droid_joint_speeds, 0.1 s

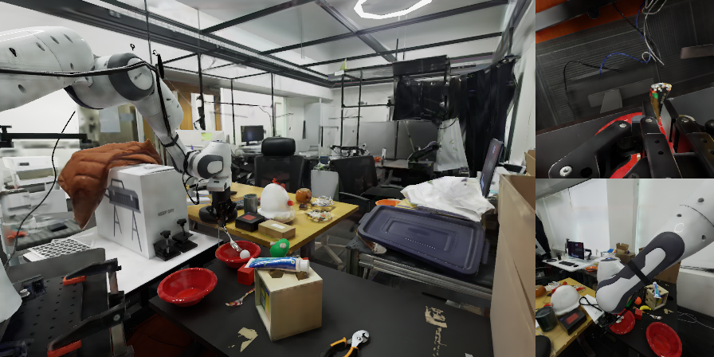R joints 38 63 -8 -78 18 144 104, 617 397 130, 2 11 -99, 100 8 3, 13. Camera 205 -571 519, 55 82 -19, 83 -56 -2

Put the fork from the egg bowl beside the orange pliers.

[-0.02, 0.01, 0.02, 0.02, 0.00, -0.03, -0.01, 1.00]
